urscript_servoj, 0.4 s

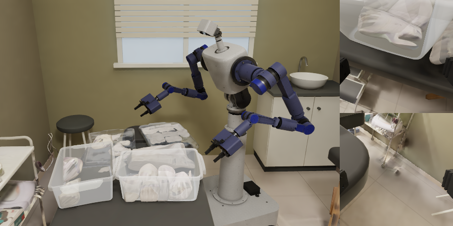R joints -96 64 104 -138 24 47 -12, 464 -391 98, 88 8 -47, 24 -92 31, 82. L joints 101 90 -75 -138 21 51 -13, 308 435 126, 81 2 -58, 2 -100 -1, 82. Camera 976 1681 863, -32 -88 -34, -94 34 0
servoj([-1.6746, 1.1101, 1.8171, -2.3999, 0.4200, 0.8277, -0.2108]) # right
rq_move(1) # right
servoj([1.7673, 1.5782, -1.3057, -2.4027, 0.3654, 0.8901, -0.2317]) # left
rq_move(0) # left

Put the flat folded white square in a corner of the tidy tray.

servoj([-1.1023, 1.1280, 1.5258, -2.2933, 0.5049, 1.4887, -0.3666]) # right
